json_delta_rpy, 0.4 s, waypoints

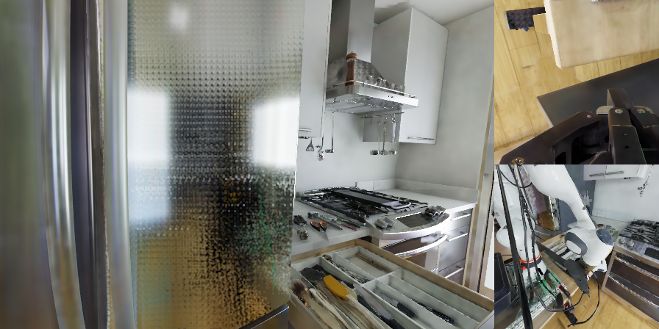R 157 -281 -34, -3 35 -94, 12 93 34, 1. Camera -46 730 429, 93 -35 -9, -35 -94 3

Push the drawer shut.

{"arm": {"position": {"x": 4.1, "y": -10.1, "z": -18.1}, "rotation": {"roll": -2.4, "pitch": -0.6, "yaw": 0.9}, "grip": 0.00}}
